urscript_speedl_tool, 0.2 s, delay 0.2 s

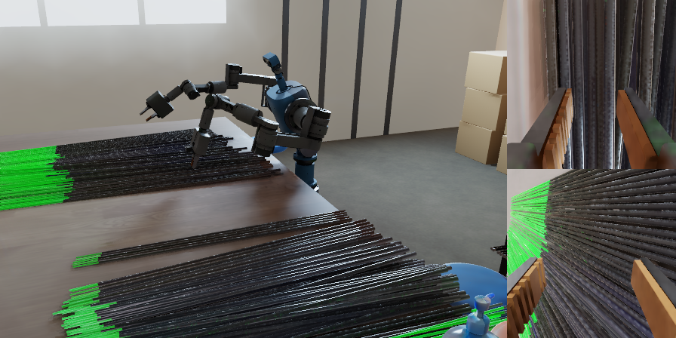R -601 606 2514, -80 58 -11, 50 77 40, 45. L -265 681 1930, -29 95 -9, -30 -1 95, 23. Base. Camera 770, 0 34 94, 100 0 0

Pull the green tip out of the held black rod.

speedl(in_tool([0.000, 0.000, 0.000, 0.00, 0.00, 0.00]), a=5) # right
rq_move(83) # right
speedl(in_tool([-0.120, -0.190, -0.170, 0.00, 0.00, 0.02]), a=5) # left
rq_move(173) # left
set_base([0.000, 0.000, 0.00])
